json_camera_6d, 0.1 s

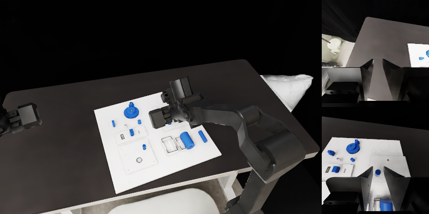R 34 20 842, -28 3 96, 91 -30 28, 25. L -427 60 646, -25 18 95, 90 -32 29, 22. Camera 708, 0 -69 -72
{"right": {"position": [0.034, 0.020, 0.842], "rotation": [-0.296, -0.953, -0.063, 0.912, -0.302, 0.279], "gripper": 0.025}, "left": {"position": [-0.427, 0.060, 0.646], "rotation": [-0.358, -0.930, 0.078, 0.900, -0.322, 0.294], "gripper": 0.022}}

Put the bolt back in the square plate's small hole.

{"right": {"position": [0.034, 0.017, 0.839], "rotation": [-0.295, -0.953, -0.067, 0.912, -0.302, 0.279], "gripper": 0.025}, "left": {"position": [-0.427, 0.060, 0.647], "rotation": [-0.358, -0.930, 0.078, 0.900, -0.321, 0.296], "gripper": 0.022}}
